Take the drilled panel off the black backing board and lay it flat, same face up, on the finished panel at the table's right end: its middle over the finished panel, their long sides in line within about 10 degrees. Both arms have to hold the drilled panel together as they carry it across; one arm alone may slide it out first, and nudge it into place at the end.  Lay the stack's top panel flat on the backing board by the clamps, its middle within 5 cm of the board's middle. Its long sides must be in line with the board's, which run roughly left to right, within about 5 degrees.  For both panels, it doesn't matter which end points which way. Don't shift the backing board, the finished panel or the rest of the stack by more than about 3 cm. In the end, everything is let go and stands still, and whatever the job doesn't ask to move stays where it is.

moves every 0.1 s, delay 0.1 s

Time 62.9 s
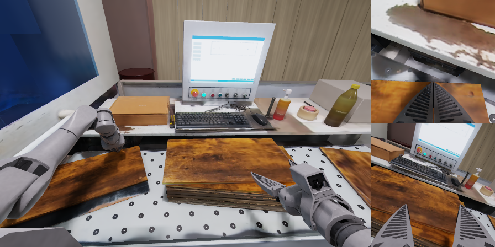C531 R572600340501539592593467513119e550561180 L401649414477586545590500544000e404561296 E500533

L500500500
hold
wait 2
L499498502
L498495504
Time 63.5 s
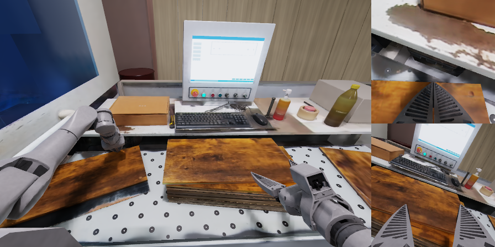C531 R572600340501539592593467513119e550561180 L400649414477586545590500544000e404560297 E500533

L496495510
L495497516
L497497512
L498496512
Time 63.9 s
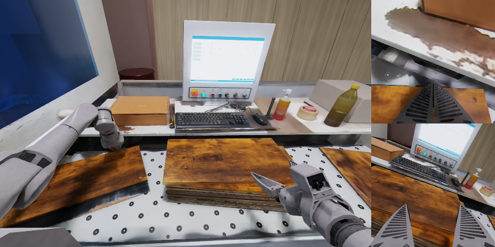C531 R572600340501539592593467513119e550561180 L398648417477586545590500544000e405557300 E500533

L497500512
L496499512
L498497509
L500500505
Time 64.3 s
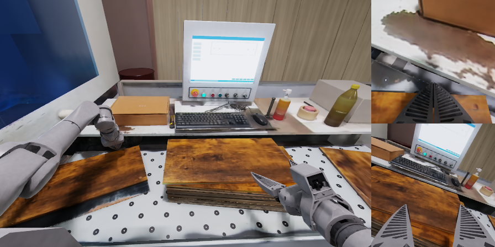C531 R572600340501539592593467513119e550561180 L397649420478587545590500544000e406554303 E500533

L501503503
L500504502
L500504502
L500504503
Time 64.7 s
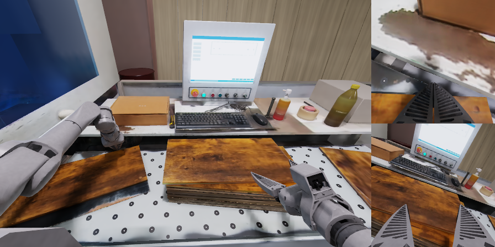C531 R572600340501539592593467513119e550561180 L397651421478587545590500544000e407554304 E500533

L501504503
L501502503e503504500
L501500502
L504502500
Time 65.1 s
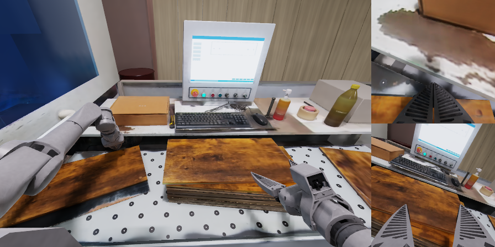C531 R572600340501539592593467513119e550561180 L397651422477586545590500544000e408554304 E500533

L502501500
hold
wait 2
L502500496
L504500492498501499500
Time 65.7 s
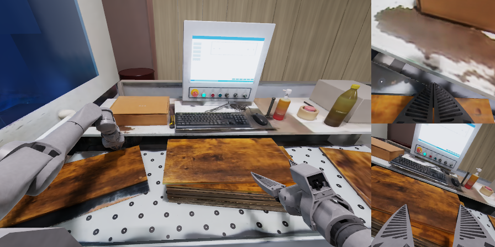C531 R572600340501539592593467513119e550561180 L398651422478586546590499544000e408555304 E500533

L505502486495502499500
L505500484494502499500
L506500483492503498500
L507501484491504497500
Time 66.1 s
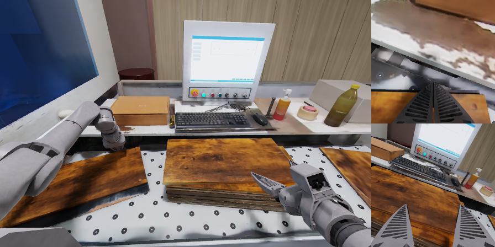C531 R572600340501539592593467513119e550561180 L401652416482590540591500541000e408554305 E500533

L508500485492505497500
L512499485493506498500
L512499485494507498500
L512500485494507498500
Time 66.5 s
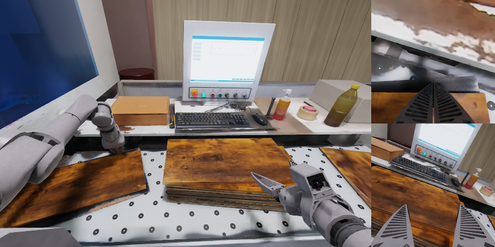C531 R572600340501539592593467513119e550561180 L405652410488594532594500533000e408549307 E500533

L511500484495506498500
L511499484496506499500
L505499490498503500500e495494499
L502501491497503500500e497488503
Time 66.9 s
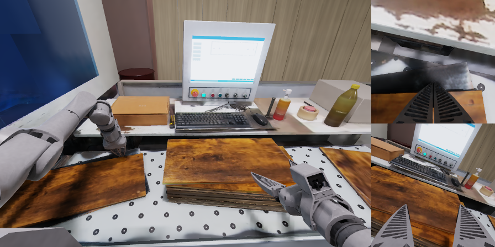C531 R572600340501539592593467513119e550561180 L412652405494596527597499526000e408547308 E500533

L496498492497503501500
L501497491496503500500
L502499494497502500500
L503500496499502500500
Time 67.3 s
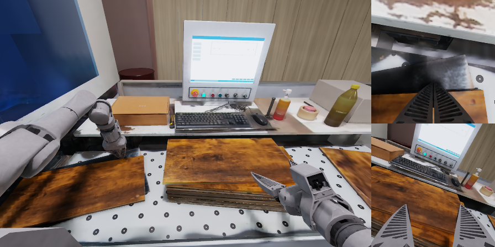C531 R572600340501539592593467513119e550561180 L411652402495597523597500523000e407545309 E500533

L504500495499502500500
L503501494499502500500e496490501
L501501494498502501500e497487502
L494496497
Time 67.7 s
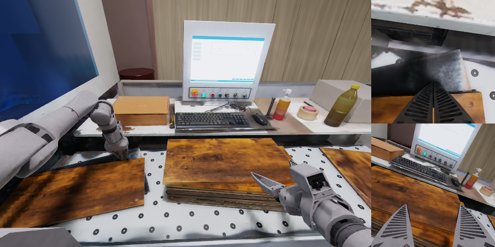C531 R572600340501539592593467513119e550561180 L413652400496597522598500519000e407543309 E500533

L500498497499501500500
L500500496
L499500497
L498499499e498492501
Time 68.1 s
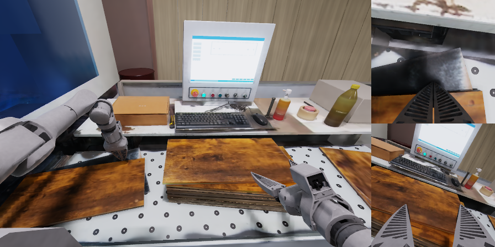C531 R572600340501539592593467513119e550561180 L414651399497598521598499518000e406541309 E500533

L497500500e499492502
L494497503
L498498502
L498499501
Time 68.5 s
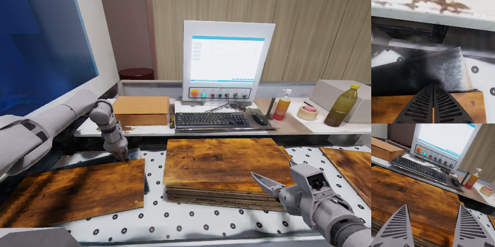C531 R572600340501539592593467513119e550561180 L414651399496598521598500518000e406540309 E500533

hold
B497499500
B493497500
B489494500
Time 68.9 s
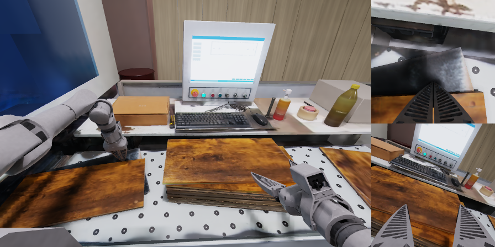C531 R572600340501539592593467513119e550561179 L414652399496598521598500518000e406540309 E500533

B486491500
B484489500
B483488500
B483487500
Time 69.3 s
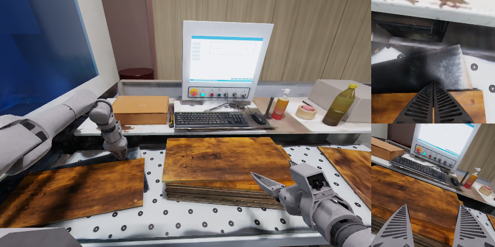C531 R572600340501539592593467513119e550561180 L413651399496598521598500519000e406540309 E500533

B483487500
B482487500
B482487500
B482487500
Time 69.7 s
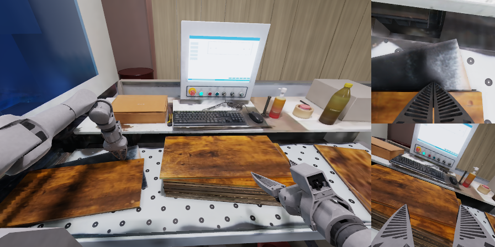C531 R572600340501539592593467513119e550561180 L413651399496598521598500519000e406540309 E500533

B482487500
B482487500
B482487500
B482487500
